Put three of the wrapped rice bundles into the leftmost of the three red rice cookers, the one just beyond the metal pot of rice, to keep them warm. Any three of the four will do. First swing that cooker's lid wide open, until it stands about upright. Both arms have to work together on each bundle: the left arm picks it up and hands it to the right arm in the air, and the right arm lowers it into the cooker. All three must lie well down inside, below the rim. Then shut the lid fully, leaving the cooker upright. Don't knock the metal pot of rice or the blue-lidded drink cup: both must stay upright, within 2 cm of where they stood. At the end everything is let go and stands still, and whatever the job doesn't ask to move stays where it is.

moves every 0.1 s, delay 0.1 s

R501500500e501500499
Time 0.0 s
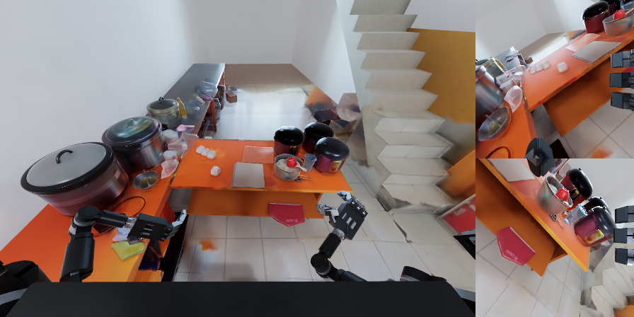C542 R618688371482577561402492481114e613647263 L395697359470533589595504531114e381646269 E500541

R502502500500499501500e503500498 L502502499
R505503500500498502500e506500496 L502502499
R508504501499497502500e510499493 L502501499
R511504502499495502500e514498491 L502501499
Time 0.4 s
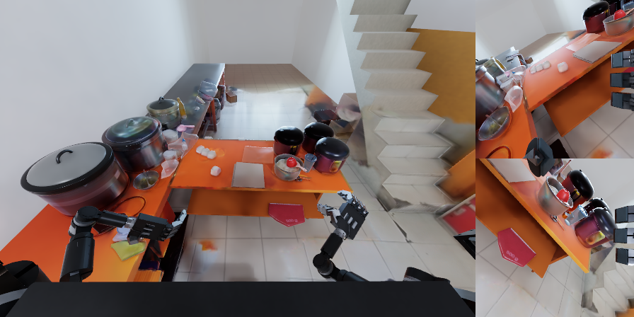C542 R619688371479577561403491479114e615646262 L395697359469533589595504531114e381646269 E500541

R514503502499494502500e518497490
R516503502499493502500e521496489
R518501502499492503500e523495488
R520499502498491502500e526493486
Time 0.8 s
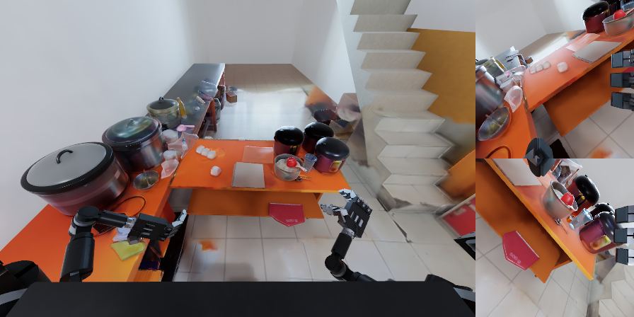C542 R625689373471576557406487469114e623645258 L395697359470533589595504531114e381646269 E500541

R521497503498490502500e528491486
R522495503498489502500e530489487
R523492503497489501500e532486487
R523488503496488500500e534483487
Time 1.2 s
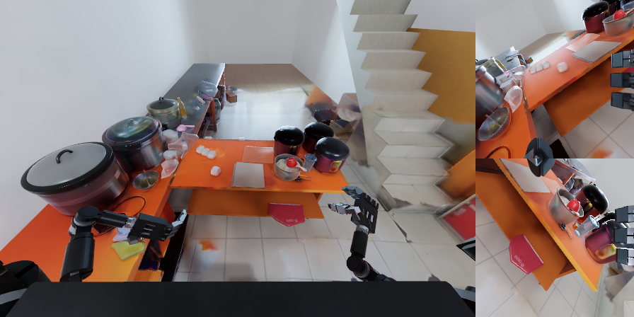C542 R633686374459577550413483454114e636640253 L395697359470533589595504531114e381646269 E500541

R522485502495487499500e536480487
R522484502494486498500e537476489
R520482502493486497500e536474491
R519480501491486495500e536471494
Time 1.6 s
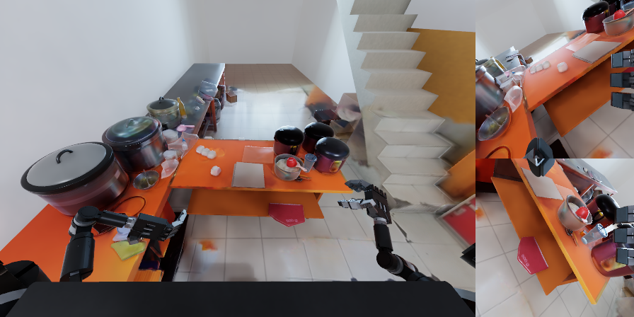C542 R642679376451580534424480439114e652631248 L395697359470533589595504531114e381646269 E500541

R517479501490486494500e536467496
R516478501489487493500e534465500
R514478502488488491500e532463504
R513478502487489489500e530461507
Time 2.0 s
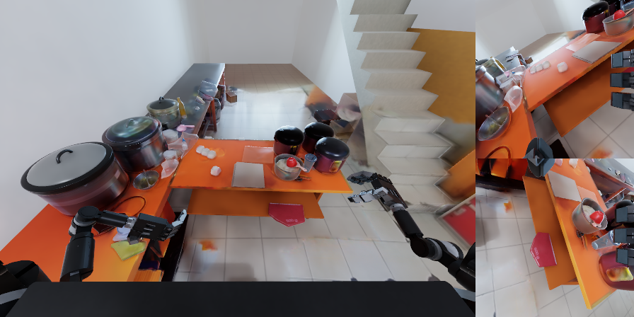C542 R648669377454588511436476427114e667617247 L395697359470533589595504531114e381646269 E500541

R511477503487491488500e528460511
R510476505487493487500e525459515
R508474507488494487500e521459519
R506472509489496486500e517460522
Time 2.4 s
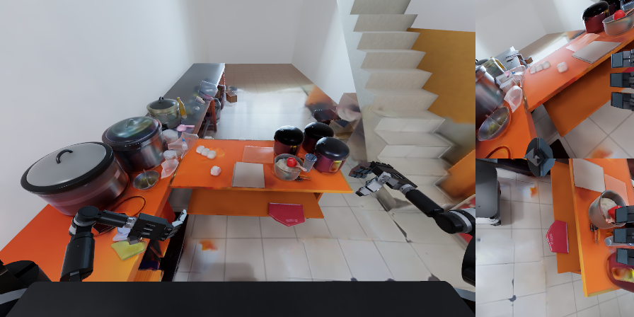C542 R652659378471595488441472424114e678599253 L395697359470533589595504531114e381646269 E500541

R502470512491498486500e513462526
R502469516493499484500e510462530
R499468518495500483500e506466533
R489465521498501487500e502469534
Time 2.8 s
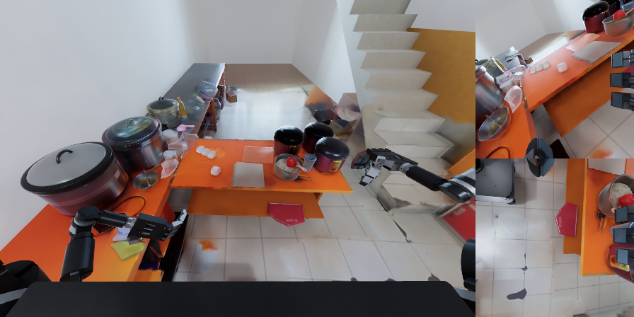C542 R652645384492597475438476425114e683583265 L395697359470533589595504531114e381646269 E500541

R485463523501501488500e498472535
R479462523503502489500e495476536
R472462523505502491500e492480537
R467462522507502493500e489483536
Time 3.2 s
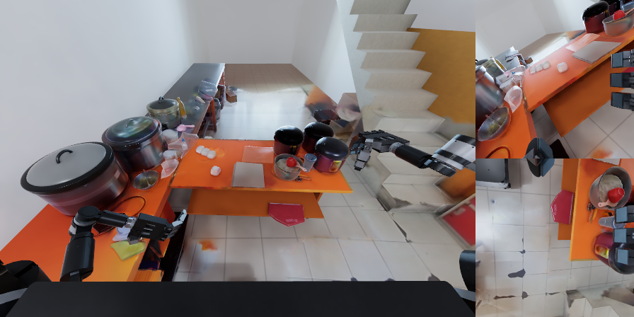C542 R643629394507597477433488426114e682572280 L395697359470533589595504531114e381646269 E500541

R463462521509502496500e487487535
R460463518510501498500e486491533
R458465514510501500500e484494531
R457467511510501503500e483496529
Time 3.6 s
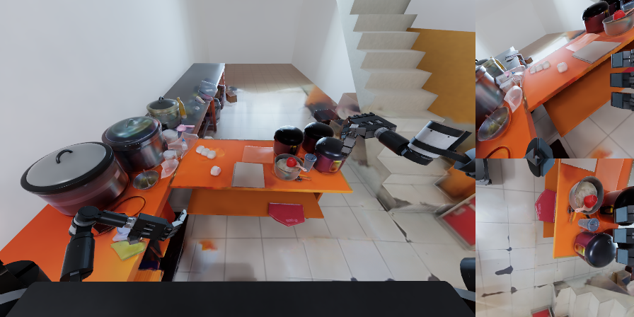C542 R626613402512599491432501427114e676566295 L395697359470533589595504531114e381646269 E500541

R459470508510500504500e483498526
R461472506509500505500e484500524
R464474503508500506500e484502522
R468477501507500506500e485503518
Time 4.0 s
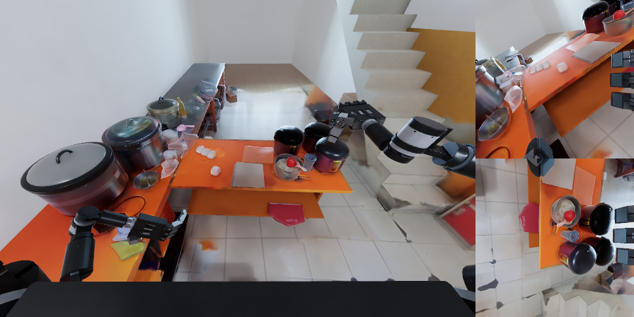C542 R608600405505600505432507427114e669565307 L395697359470533589595504531114e381646269 E500541

R473481500506500506500e487503516
R478484499506500506500e489503513
R484487499504501505500e491503510
R489491499503501503500e493502507
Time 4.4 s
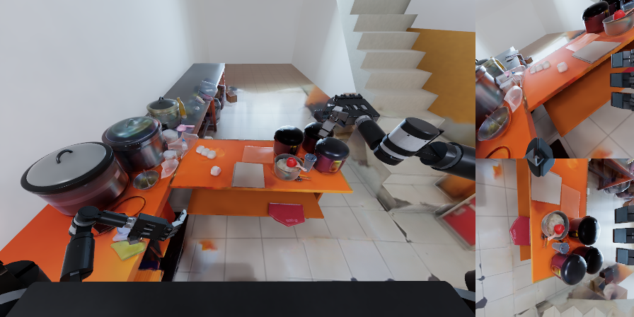C542 R596592404497599513431508428114e664566313 L395697359470533589595504531114e381646269 E500541

R495495500e497501503
R499498501e500501500
R501499501
R502499501
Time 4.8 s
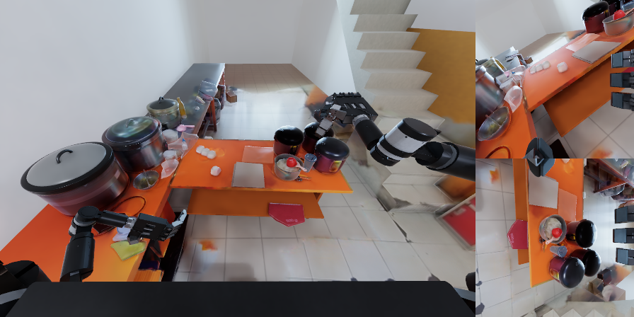C542 R593590404495599515431508428114e662567315 L395697359470533589595504531114e381646269 E500541

R502499501
R502499501
R502499501
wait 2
L499500500e500500500
L499500501499498500500e500500500
L498499503498496501500e500500500
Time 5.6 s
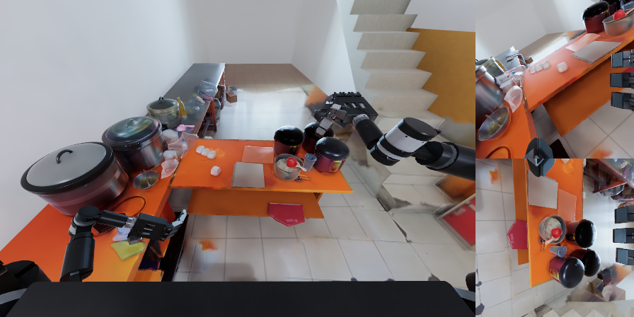C542 R593590404495599516431508428114e662567315 L395698359469534589595504532114e381646269 E500541

L496499504498495502500e501500501
L496498505498493502500e501500501
L496497506497492501500e501500501
L495496507496490501500e501500503
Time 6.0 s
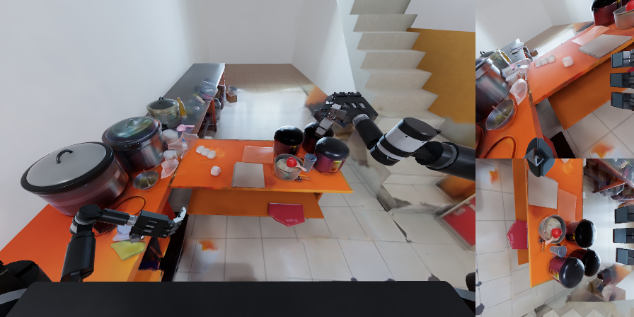C542 R593590404495599516431508428114e662567315 L393697361461536584592507539114e381646269 E500541

L495495508496489501500e501500502
L496493509496488501500e501500502
L496492508496486501500e502500502
L497490508496485500500e502500501
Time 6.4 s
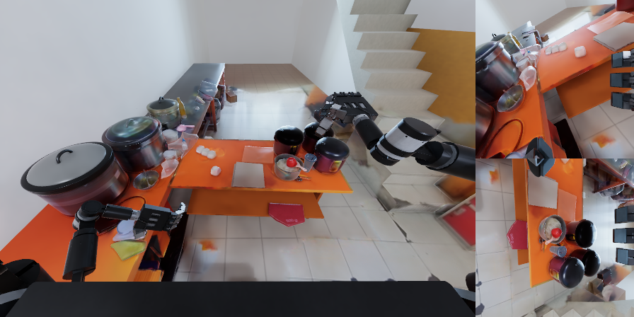C542 R593590404495599516431508428114e662567315 L392695364446541573583511555114e382646270 E500541

L499488508496484498500e502500502
L501486508497484497500e502500502
L503485508497483497500e502500502
L506484507497482495500e502500503
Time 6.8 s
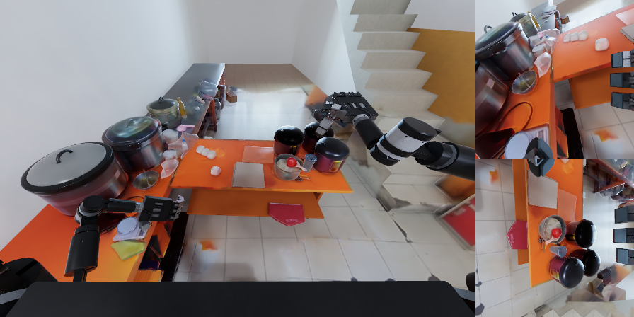C542 R593590404495599516431508428114e662567315 L391690367431547555568513572114e383646271 E500541

L508482507497482494500e502500503
L511480507498483492500e502500504
L514479507499483491500e502500503
L517478506498483490500e502500503
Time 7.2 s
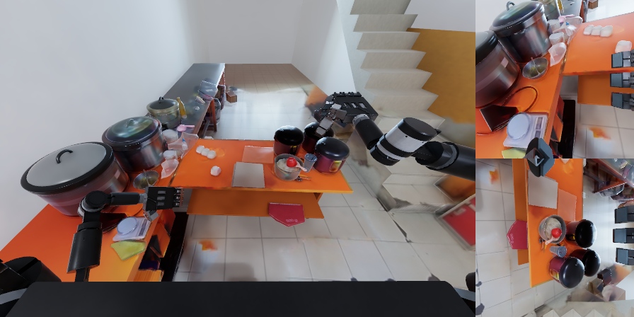C542 R593590404495599516431508428114e662567315 L395682369425557533547511588114e384646272 E500541

L520476506498484488500e502500504
L522475506499485487500e502500503
L524474505500485486500e502500502
L526473504500486485500e502500502
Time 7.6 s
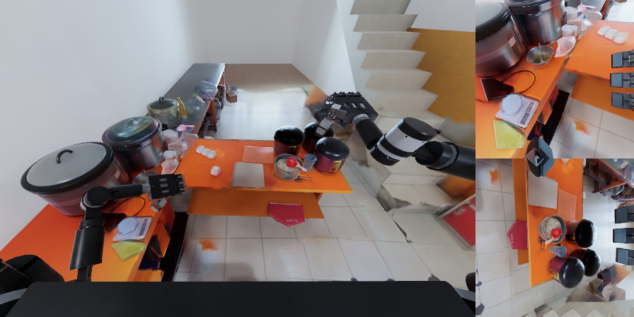C542 R593590404495599516431508428114e662567315 L405672371432572513526507596114e385645273 E500541

L528472504500488485500e502500503
L528471504500489484500e502499504
L528470503500490483500e502500503
L528469502500492484500e502500503
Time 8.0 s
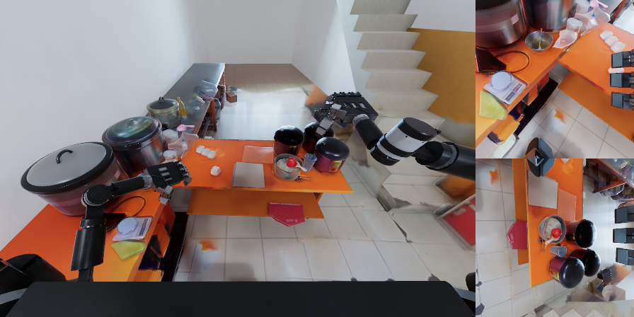C542 R593590404495599516431508428114e662567315 L417660372450587501509504600114e385645274 E500541

L528469501500493484500e501499503
L527470501500494485500e501500502
L525472500501495486500e502500502
L523473499501496486500e501500500
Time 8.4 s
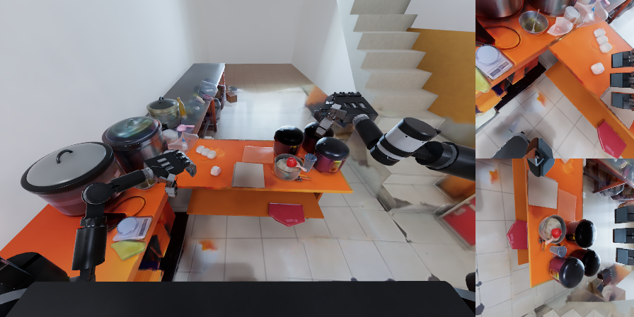C542 R593590404495599516431508428114e662567315 L429647373472596496499503600114e386645275 E500541

L521475498500497487500e501500502
L518477499500498489500e501500502
L514480499500498491500e501500502
L511484498500499492500e500500500
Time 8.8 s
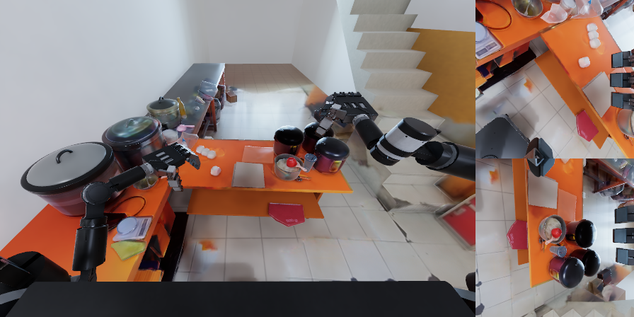C542 R593590404495599516431508428114e662567315 L437636372490599496496504600114e387645276 E500541

L508489498500499494500e500500500
L505494499500499497500e500500500
L502497500e500500500
hold
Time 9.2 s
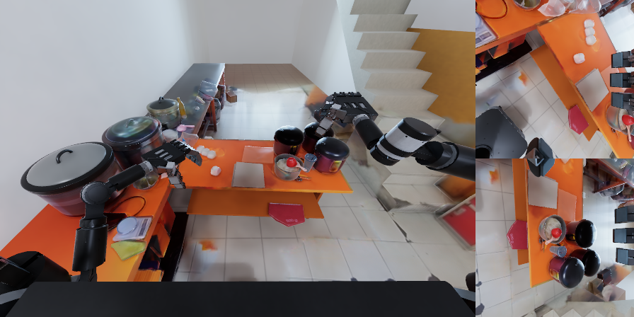C542 R593590404495599516431508428114e662567315 L440632371497600496495504600114e387645276 E500541

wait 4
R500507500e501507499 L501507500e500507500
R500514499e501514499 L501514500e500514500
R500518500e501518499 L500518500e500518500
R501518500e501518499 L500518500e500518500
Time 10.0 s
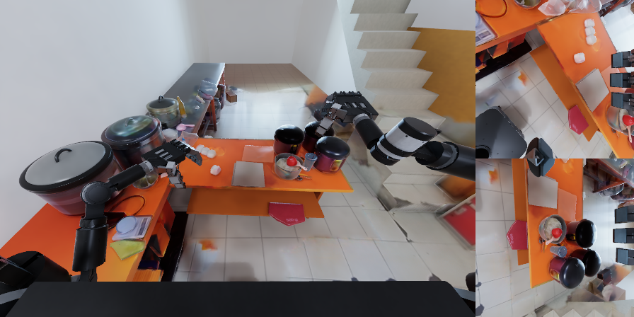C541 R596589403495599516430508429114e664567312 L442632371497600496496504600114e388645276 E500541

R500518500e501518499 L500517500e500518500
R500518500e501518499 L500517500e500517500
R500518500e501517499 L500518500e499518499
R500517500e501517499 L500518500e500518500
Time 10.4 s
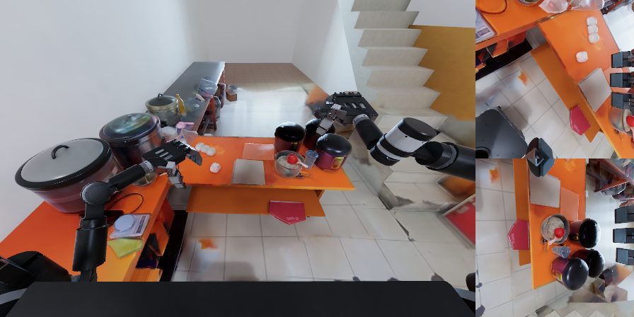C541 R595592402495599516431508428114e665569313 L443634369497600496494504600114e389647273 E500541

R500517500e501518499 L500518500e500518500
R500518500e501518499 L500518500e500518500
R500518500e501517499 L500517500e500518500
R500517500e501517499 L500517500e500517500
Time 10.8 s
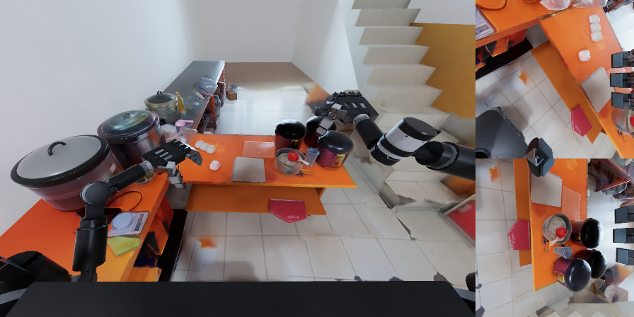C542 R594593402495599516431508428114e663569313 L441635369497600496494504600114e388648273 E500541

R500518500e501518499 L500518500e500518499
R500518500e501518499 L500518500e500518500
R500518500e501518499 L500517499e500518500
R500517500e501517499 L500517499e500518500
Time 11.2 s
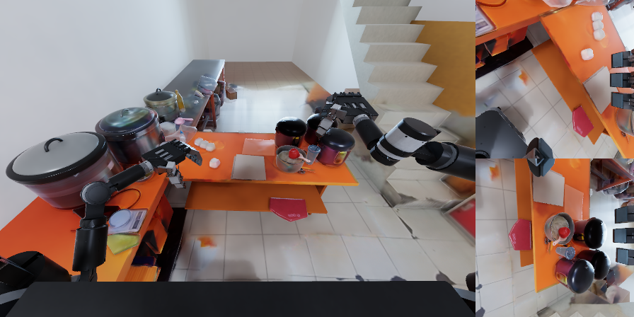C541 R595591400495599516431508428114e665568311 L443633367497600496494504600114e389646271 E500541

R500517500e501517499 L500518500e500518500
R500517500e501518499 L500518500e500517500
R500518500e501518499 L500518500e500517500
R500518500e501517499 L500518500e500517500
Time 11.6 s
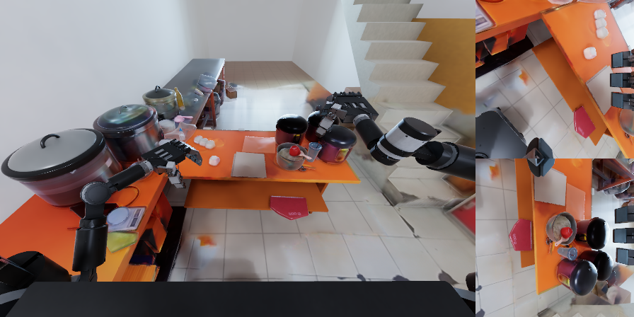C542 R593597403495599516431508428114e663574314 L440639370497600496494504600114e387652274 E500541

R500518500e501517499 L500517500e500517500
R499517500e500518499 L500517500e500517500
R500517500e501518499 L500518500e500518500
R500518500e501517499 L500518500e500518500
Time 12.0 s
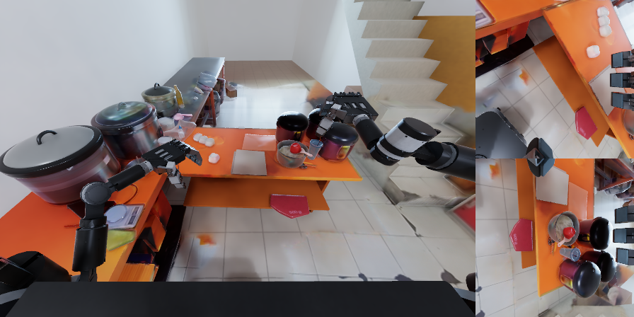C541 R594589407495599516431508428114e663566318 L441631374497600496494504600114e388644278 E500541

R500518500e501517499 L500518500e500518500
R500518500e501518499 L500517500e500518500
R500517500e501518499 L500517500e500518500
R500517500e501517499 L500518500e500518500
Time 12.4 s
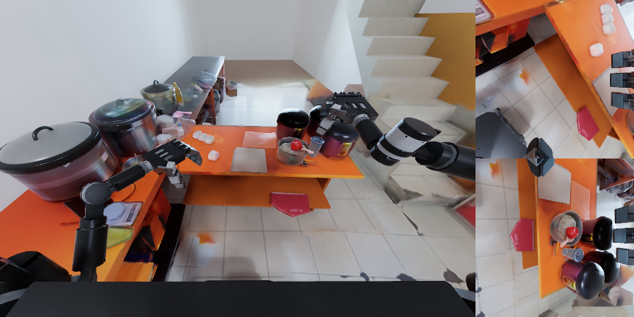C542 R594592403495599516431508428114e663568314 L441634370497600496494504600114e387647274 E500541

R500518500e501517499 L500518500e500518500
R500518500e501518499 L500518500e500517500
R500517500e501518499 L500517500e500517500
R500517500e501517499 L500517500e500517500
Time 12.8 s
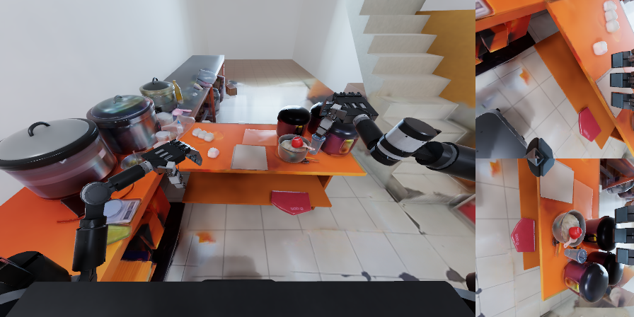C541 R594592405495599516431508428114e663568316 L441634372497600496494504600114e388647276 E500541

R500517500e501517499 L500518500e500518500
R500518500e501518499 L500518500e500518500
R500518500e501518499 L500518500e500518500
R500517500e501517499 L500518500e500518500
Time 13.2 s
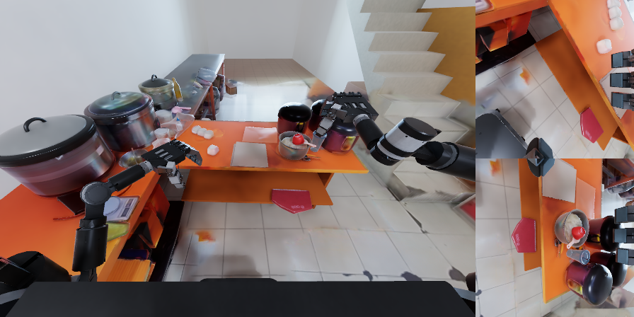C541 R594590404495599516431508428114e663567314 L441633371497600496495504600114e388646276 E500541

R500518500e501517499 L500518500e500517500
R500518500e501518499 L500517500e500517500
R500511500e501512499 L500511500e500511500
R500505500e501505499 L500506500e500506500
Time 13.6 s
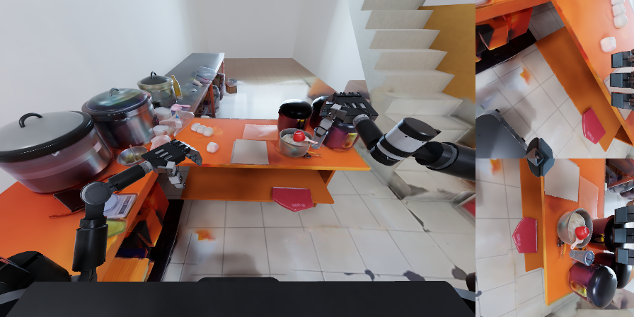C541 R597594406495599515431508428114e666570317 L444636373497600496494504600114e390648278 E500541

R500503500e501502499 L500503500e500504501
R500503500e501503499 L500503500e500504502
R500503500e501503499 L500503500e500505502
R500503500e501503499 L500502500e500506503
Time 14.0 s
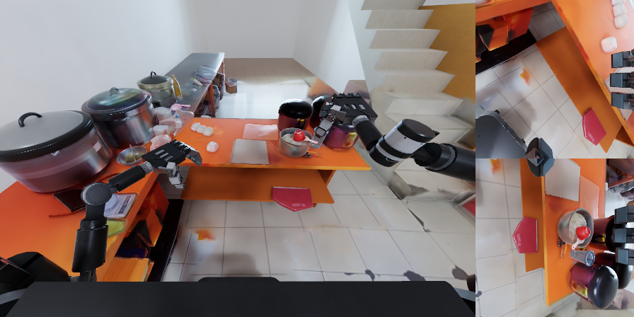C541 R597594406495599516431508428114e666571317 L444636373497600496494504600114e390649277 E500541

R499503500e501503499 L500503500e500505501
R500503500e501502499 L500503500e500504500
R500503500e501503499 L500503500e500505501
R500503500e501503499 L500503500e500505502
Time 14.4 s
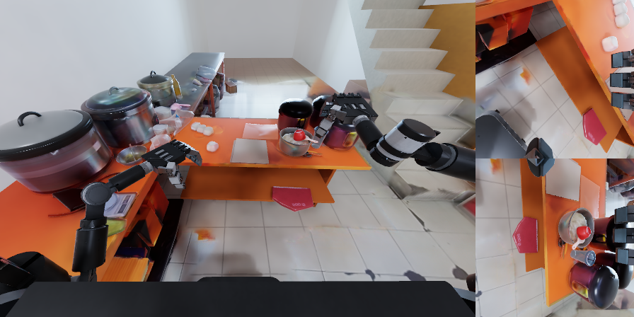C541 R595591403495599516431508428114e664567314 L442633369497600496494504600114e389645273 E500541

R500502500e501503499 L500504500e500504500
R500502500e501503499 L500502500e500503501
R500503500e501503499 L500503500e499504501
R500503500e501502499 L500503500e500505502
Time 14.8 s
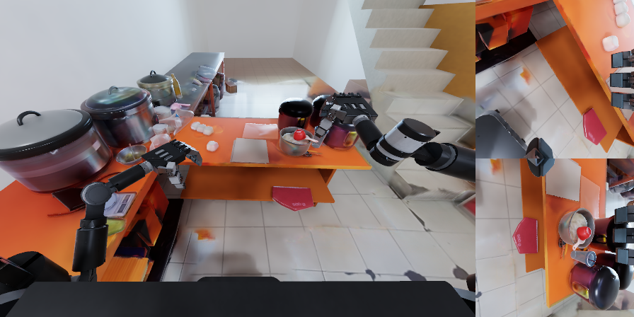C541 R594591403495599516431508428114e664568314 L442632369497600496494504600114e389645273 E500541

R500503500e501502499 L500503500e500506503
R500502500e501503499 L500503500e500504501
Re501501499 Le500502500
Re501500499 Le500501501
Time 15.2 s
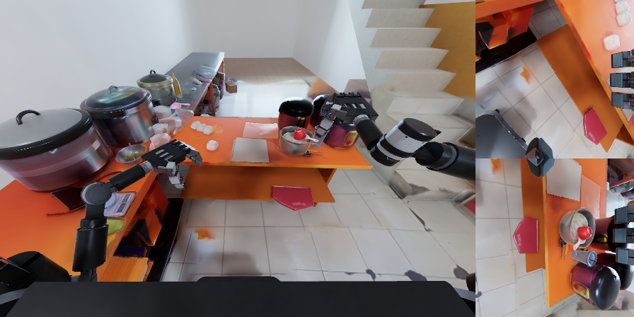C541 R595588400495599516430508429114e663565310 L442630369497600496495504600114e387643273 E500541

Re501500499 Le500501501
Re501501499 Le500501501
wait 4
B505499501
B510498501
B515497501
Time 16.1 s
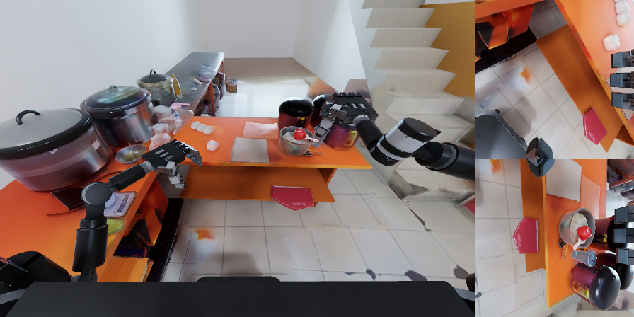C541 R595588400495599516430508429114e663565311 L442630369497600496495504600114e387643274 E500541

B518497501
B519496501
B519496501
B519496501
